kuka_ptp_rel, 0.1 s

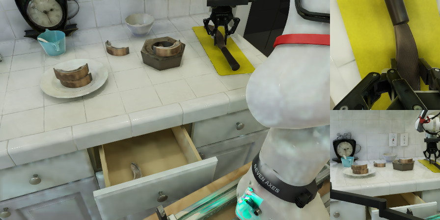R joints -20 31 -8 -100 0 117 9, 531 -278 235, -25 6 -97, 58 81 -10, 36. Camera -130 374 714, 62 -38 -69, -51 -86 1

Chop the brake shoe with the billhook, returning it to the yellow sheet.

PTP_REL {A1 -0.02, A2 -0.04, A3 0.05, A4 -0.02, A5 -0.09, A6 -0.04, A7 0.00}
GRIP(0.0)
